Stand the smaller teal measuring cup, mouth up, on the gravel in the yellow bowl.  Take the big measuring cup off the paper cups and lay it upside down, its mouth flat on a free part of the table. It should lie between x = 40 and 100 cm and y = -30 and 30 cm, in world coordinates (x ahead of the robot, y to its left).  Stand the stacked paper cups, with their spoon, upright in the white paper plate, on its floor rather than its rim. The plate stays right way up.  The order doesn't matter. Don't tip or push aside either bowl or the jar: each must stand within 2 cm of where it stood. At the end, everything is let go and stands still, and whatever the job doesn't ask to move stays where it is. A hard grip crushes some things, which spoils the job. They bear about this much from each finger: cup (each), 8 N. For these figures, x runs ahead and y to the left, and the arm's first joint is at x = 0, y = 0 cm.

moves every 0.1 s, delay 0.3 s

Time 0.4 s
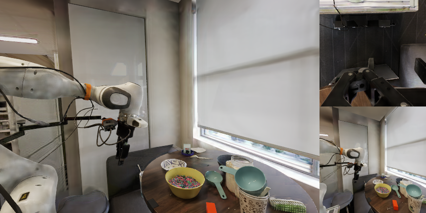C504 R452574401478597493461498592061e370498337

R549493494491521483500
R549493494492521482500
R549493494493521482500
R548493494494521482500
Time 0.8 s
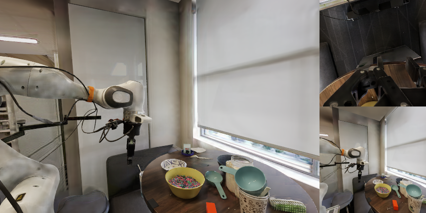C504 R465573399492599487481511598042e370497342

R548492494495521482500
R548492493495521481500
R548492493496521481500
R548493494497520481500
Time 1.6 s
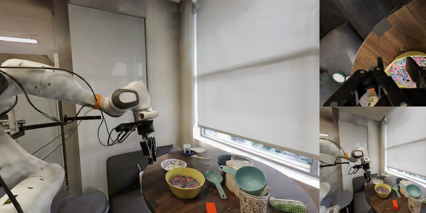C504 R491571394520595476527518595042e372496351

R547493494501518480500
R547494494502518479500
R547494494503518479500
R547495494504517479500
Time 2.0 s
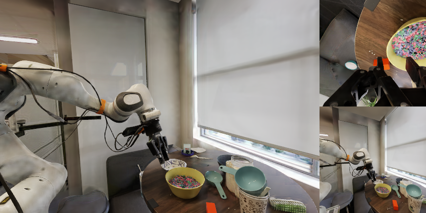C504 R504569391534590472547510587042e375495356

R547495494505517479500
R547495494505516479500
R546495495506516478500
R547494496507515478500
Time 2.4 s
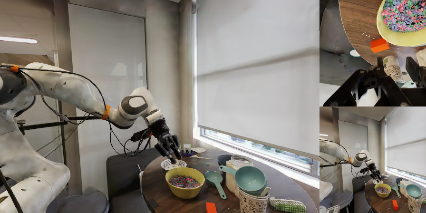C504 R517568389547582467563495578042e378494361

R547493496508514478500
R546493497509513479500
R542493498508511482500
R536494499507509484500
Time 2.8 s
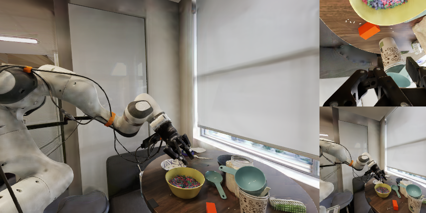C504 R529567386558572463571476566042e383494366

R526495502505506489500
R523495502505504491500
R521494503505503491500
R520494502504503491500
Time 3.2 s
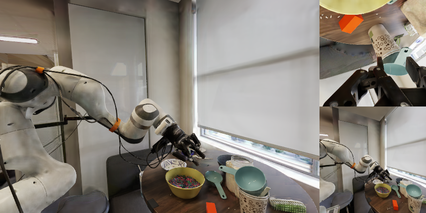C504 R539566384566564461572460556042e389494370

R519495502504503492500
R518496502504503493500
R518496502504502494500
R518495502503502494500
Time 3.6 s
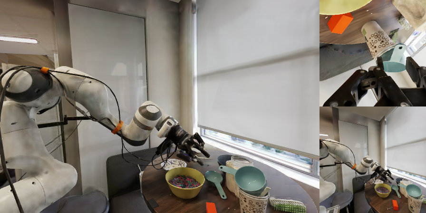C504 R543565384570560460571452552042e392493371

R516496502503501494500
R513496503502501496500
R510497503502500497500
R508496504
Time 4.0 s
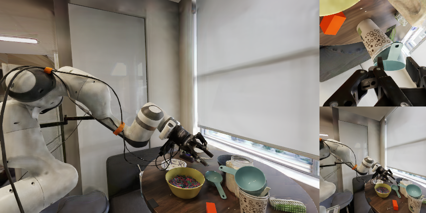C504 R546565383571557460570447548042e395493371

R507496504
R507496503
R506497503
R504499501
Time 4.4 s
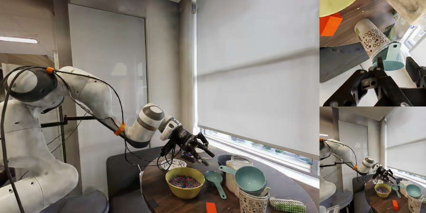C504 R547565383572556460569445547042e396493371

R503500501
hold
hold
hold
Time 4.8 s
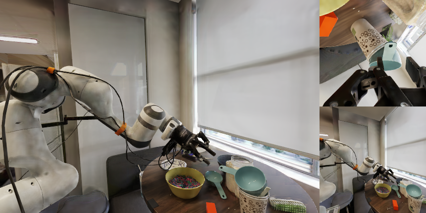C504 R549564384573556461568444547042e397493371

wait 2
R510508495500502500500
R522516490500503500500
R522516490501503500500
R526520487501503501500
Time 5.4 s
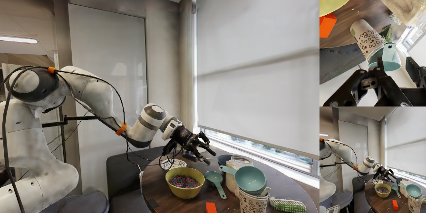C504 R549564384573556461568444547042e398493371

R528520487
R525518489
R522517491
R514511495
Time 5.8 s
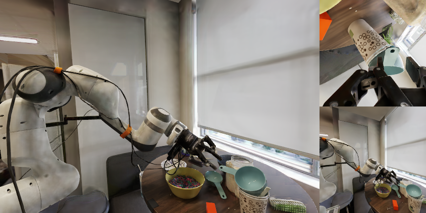C504 R555569380573555460568443546042e405493368

R508506498
R503502500500501501460
R500500500499501500460
R498500500498501500462
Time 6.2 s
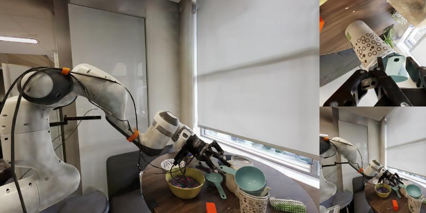C504 R561573377573556460568443545042e414493362

R497500499498501500472
R498500499499501500477
R498500498499501500477
R499500499499501500477
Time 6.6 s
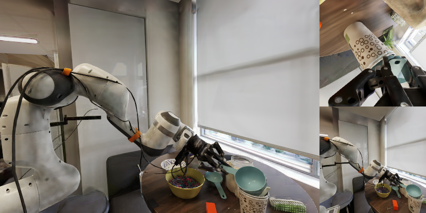C504 R562573378573556460568443545024e416493361

R499500499
hold
hold
hold
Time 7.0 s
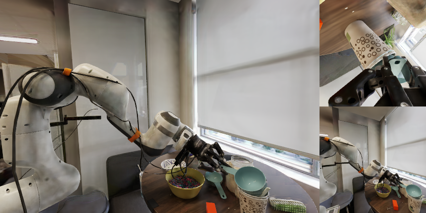C504 R562573377572556459569443545024e416493361

R499495501
R499490500
R500479500
R499469499
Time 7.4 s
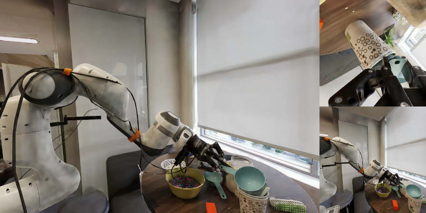C504 R562573378572555459569443545024e415493361

R498454498
R497443498
R496453498
R495469498
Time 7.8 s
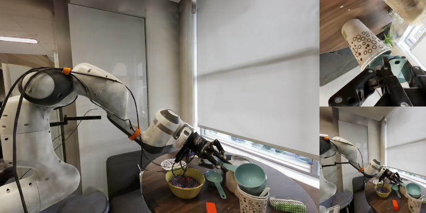C504 R562569378572555459569442544024e414493362

R495486498
R496495498
R496498497500498503490
R496499497500498503490
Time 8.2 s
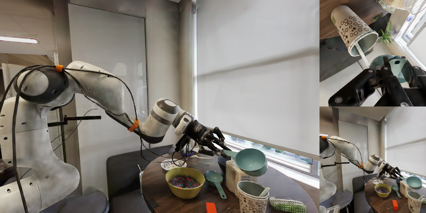C504 R563557378573554458568442544024e409493365

R497498498
R497498500
R497499500
R497500500
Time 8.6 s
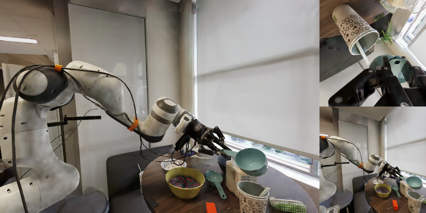C504 R562557378572556459569443544024e409492365

R498501500
hold
hold
hold
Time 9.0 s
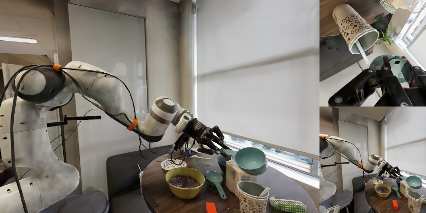C504 R562556378572556459569443545024e407492366

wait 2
R499488511508498501490
R496476522516495502490
R494467529521493504490
R492462530522492504490
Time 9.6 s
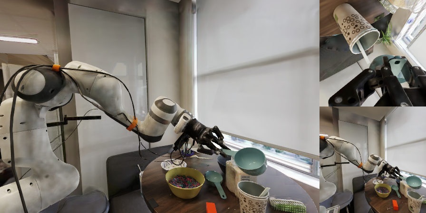C504 R561556378572556460569443545024e406492366

R492466530522492505490
R493472530522492506490
R494481529523492507490
R496487529523492508490
